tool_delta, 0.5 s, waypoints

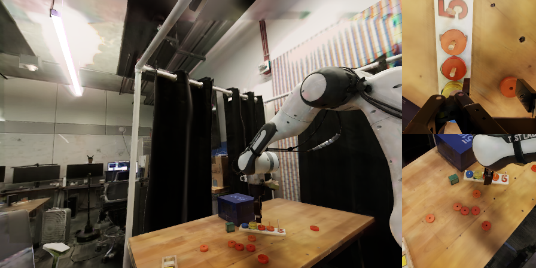R 261 303 825, -1 100 0, -39 -1 -92, 54. Camera 379, 1 -14 99, 100 5 0

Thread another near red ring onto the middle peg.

R518687532501501503499
